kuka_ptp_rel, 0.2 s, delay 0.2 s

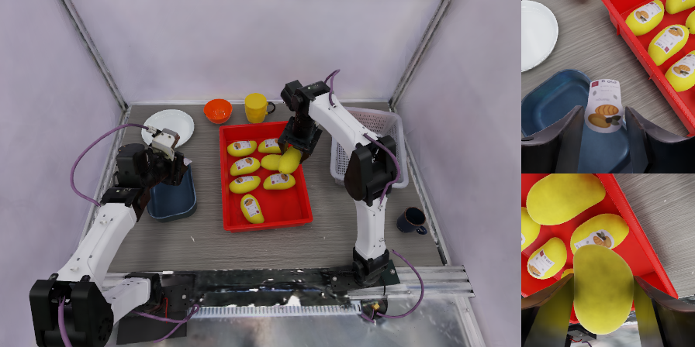R joints 20 118 112 -78 2 53, 365 -146 155, 10 0 -99, -54 -84 -6, 54. L joints -9 65 44 -8 18 13, 341 208 199, 78 -43 -45, -51 -86 -6, 41. Camera -162 21 923, 52 -6 -85, -11 -99 0

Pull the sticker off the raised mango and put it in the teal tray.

R: PTP_REL {A1 -6.98, A2 0.27, A3 1.00, A4 0.05, A5 -0.42, A6 -9.23}
R: GRIP(14.7)
L: PTP_REL {A1 2.45, A2 4.84, A3 -1.84, A4 3.05, A5 1.31, A6 3.20}
L: GRIP(0.0)
